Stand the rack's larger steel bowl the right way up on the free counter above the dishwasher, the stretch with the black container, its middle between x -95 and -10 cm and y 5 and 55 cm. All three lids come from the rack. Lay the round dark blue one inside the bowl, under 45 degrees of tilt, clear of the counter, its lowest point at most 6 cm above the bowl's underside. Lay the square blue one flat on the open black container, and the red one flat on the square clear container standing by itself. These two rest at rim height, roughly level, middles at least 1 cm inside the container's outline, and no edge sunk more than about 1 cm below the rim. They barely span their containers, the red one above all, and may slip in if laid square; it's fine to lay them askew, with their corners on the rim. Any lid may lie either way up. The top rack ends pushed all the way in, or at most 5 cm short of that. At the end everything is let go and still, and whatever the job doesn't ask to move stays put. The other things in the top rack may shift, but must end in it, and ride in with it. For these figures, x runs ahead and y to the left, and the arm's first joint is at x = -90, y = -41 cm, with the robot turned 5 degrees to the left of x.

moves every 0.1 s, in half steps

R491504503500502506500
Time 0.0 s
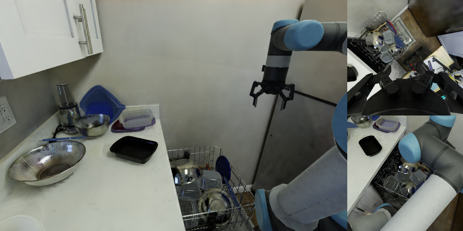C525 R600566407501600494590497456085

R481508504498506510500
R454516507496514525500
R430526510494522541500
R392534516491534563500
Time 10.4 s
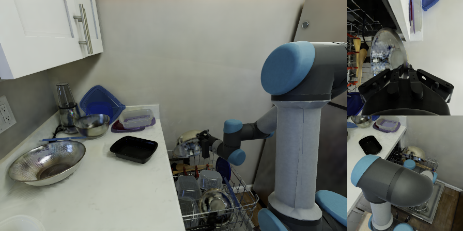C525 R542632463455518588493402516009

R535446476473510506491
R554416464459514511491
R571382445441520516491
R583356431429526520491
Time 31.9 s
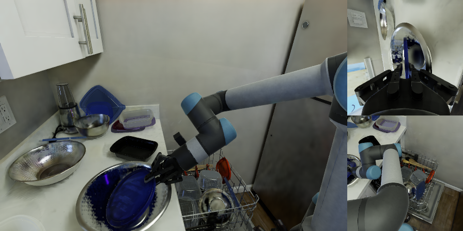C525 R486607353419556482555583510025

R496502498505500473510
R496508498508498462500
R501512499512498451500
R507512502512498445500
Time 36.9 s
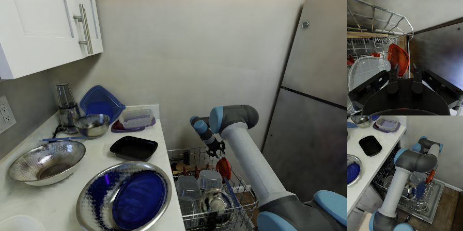C525 R587682483556582510581443514038

R537536504497500511500
R556556505495500518500
R561564506496500520500
R559566505496500520500
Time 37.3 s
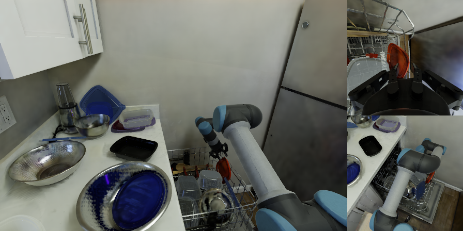C525 R593688484551585509584448515038

R546556506498500515500
R535548503498500510500
R521536502498500507500
R510530499
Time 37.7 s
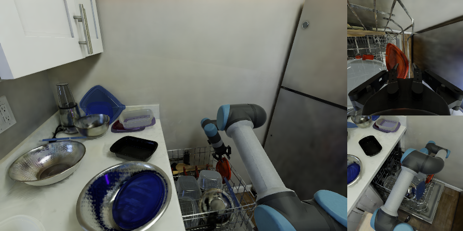C525 R598694485547588509586452515038

R499524496497500506500
R489518494497500508500
R480512494496500523500
R476506492493500537500
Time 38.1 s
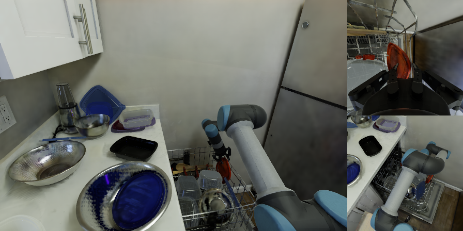C525 R597696485543590507588456516038

R478498494491500552500
R479492495489500565500
R485488495487500575486
R489486497486500579486
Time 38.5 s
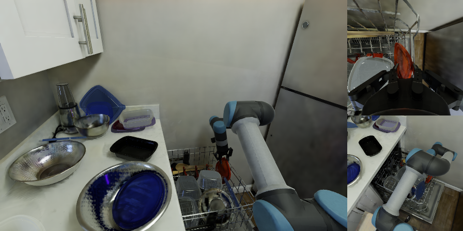C525 R595696484521598503596479517038

R492490497488500569486
R494492497491500558490
R496492498493500539500
R497492497498500524500
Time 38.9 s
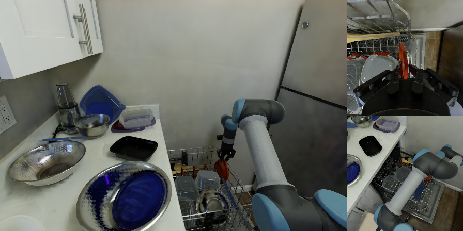C525 R594696484496600499598504518024

R497494497498500513500
R497496497498500507500
R497496497
R497496497
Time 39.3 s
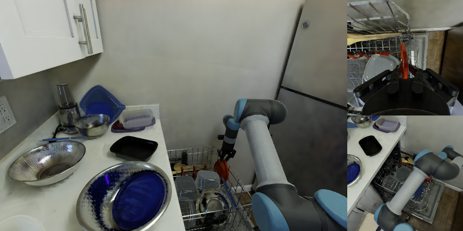C525 R594695484492600499598508518024

R499498499
hold
hold
hold
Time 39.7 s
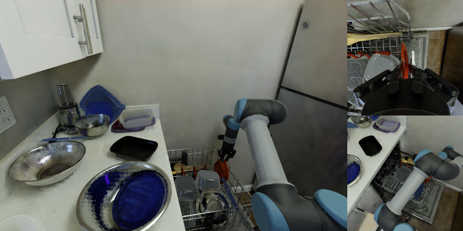C525 R594695484491600498598509518024

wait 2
R500498500
R500494500
R500490500
R500484500
R500484500
R500486500
R496490498
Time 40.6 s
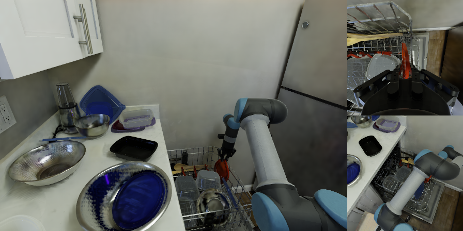C525 R594693484491600498598509518024

R493494498
R485496495
R479498495
R473502495
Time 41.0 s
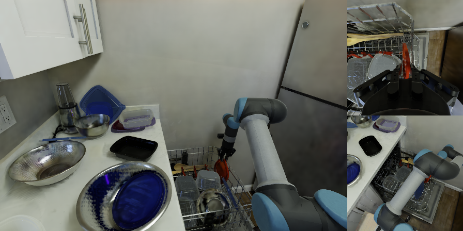C525 R593693484491600498598509517024

R473504495
R476506495
R480506496
R486506497
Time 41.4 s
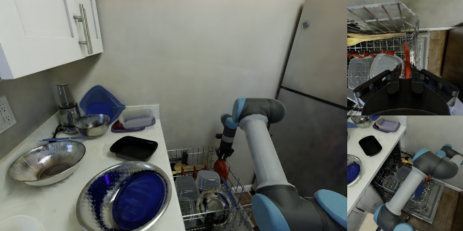C525 R590693483491600498598509517024

R490506498
R493506498
R496506498
R499506499
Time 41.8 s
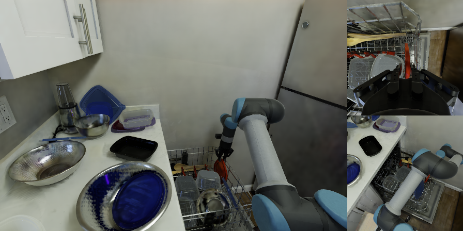C525 R589693483491600498598509518024

R499506499
R499506499
R499504499
hold
hold
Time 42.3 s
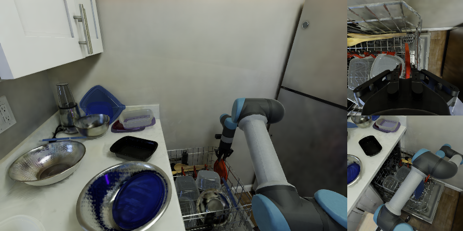C525 R589693483491600498598509518024

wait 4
R500504500496498496500
R500508500492498491500
R499512501486496488500
R497516503482496484500
R497512503485496487500
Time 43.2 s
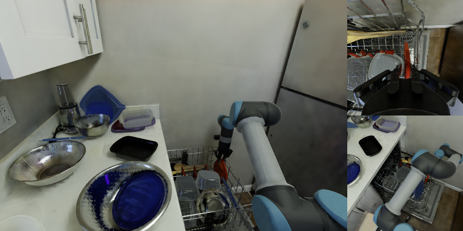C525 R589695483496600493598505518024

R498508504489498491500
R501504504493498496476
R504502504497498497476
R506500503499500499476
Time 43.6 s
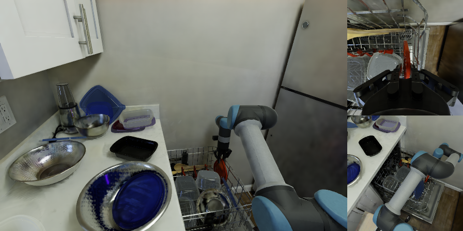C525 R589696483499599489598503519017

R506500503
R506500503500500500490
R507500504500500500494
R507498504500500500494
R507496504500500500494
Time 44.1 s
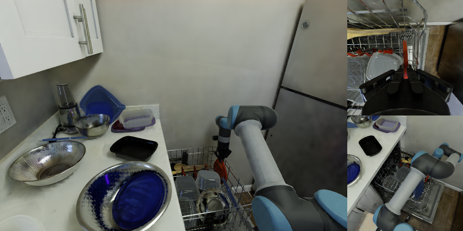C525 R589696483499599489598503519006

R507478504
R507462504
R510424505
R511390506
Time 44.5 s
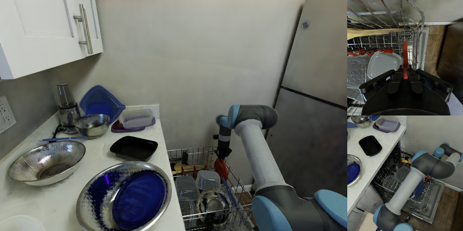C525 R590693483499599488598503519006

R514352506
R515324505
R515306505
R514296503
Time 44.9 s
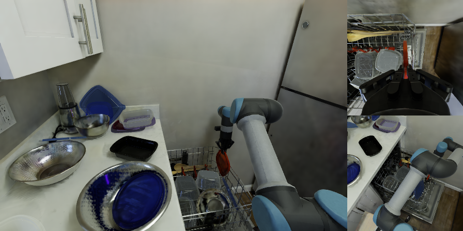C525 R591674484499599488598503519006

R513320505
R510346505
R507392504
R506428503
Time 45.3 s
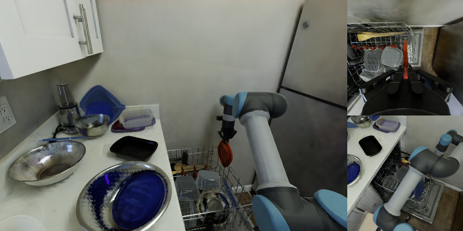C525 R592657484499599488598503519006

R504456504
R504474504
R504482504
R504486504
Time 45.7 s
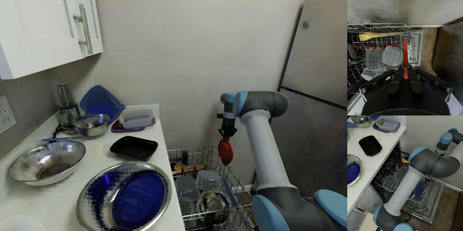C525 R592654484499599488598503519006

R503488503
R503492503
R501494501
hold
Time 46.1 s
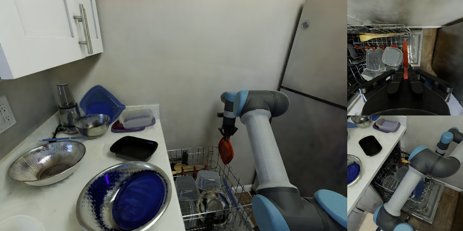C525 R593652484499599489598503519006

hold
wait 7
R493490493500502503494
R489478485503504506494
R474444464504508513494
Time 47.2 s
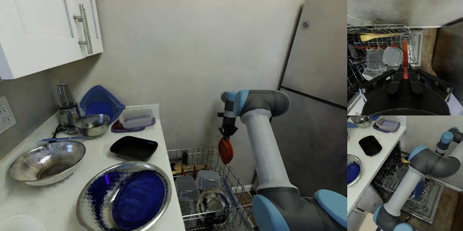C525 R592651483498599489598504519006

R461412446506514521494
R442380420509518530494
R427358401511522536494
R411350384513526540494
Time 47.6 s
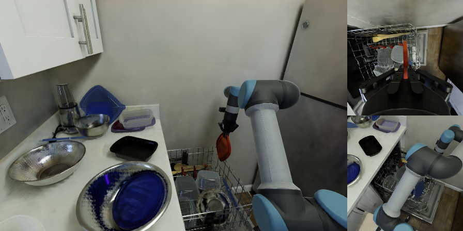C525 R586638475487599493598514512006

R398350370513528543494
R387356362514528544494
R381364354513528546494
R374374350513528546494
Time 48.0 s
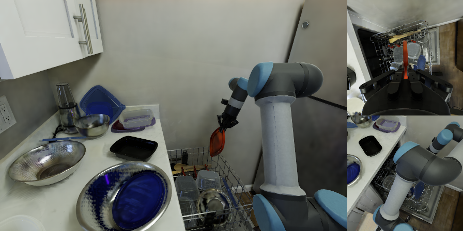C525 R573621460469595501595531502006

R367382345513528546494
R363390344513528546494
R358398342514528544494
R356404339514528544494
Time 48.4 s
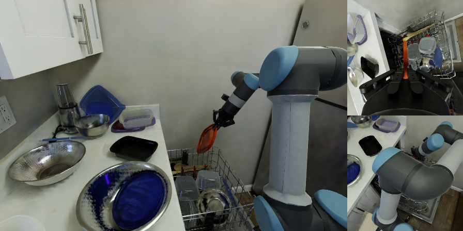C525 R557607441452587511587548493006

R354410338513526546494
R350416336513526546494
R349422335513526546494
R347426333513526546494
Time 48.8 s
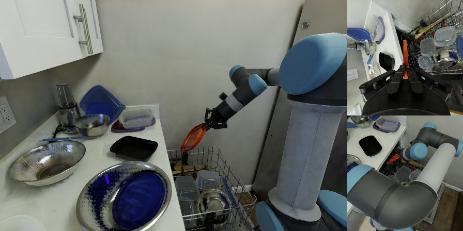C525 R539596422439576522576564487006

R347430333513526546494
R347434333513526546494
R345438333513526546494
R349442338513526546494
